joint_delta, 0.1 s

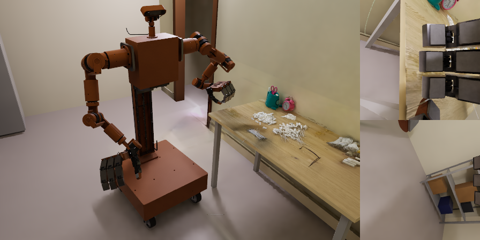R joints 109 -80 -140 -44 -98 93 150, 505 -447 17, 58 15 -80, -16 98 6, 114, tips -129 -30 147, -226 -162 111, -205 -196 107, -176 -221 95. L joints -65 -31 -2 86 115 -124 50, 156 544 58, 21 11 -97, 68 69 23, 4, tips -136 70 117, -104 75 109, -78 99 109, -56 123 98. Torso joints 584. Base. Camera 1590 -904 987, -72 51 -47, 58 81 0

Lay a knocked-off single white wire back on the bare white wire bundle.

Rt500500500i501500501m500500500r500500500 L500503500506500505502499t500500500i501499500m501499500r501499500 B500500500
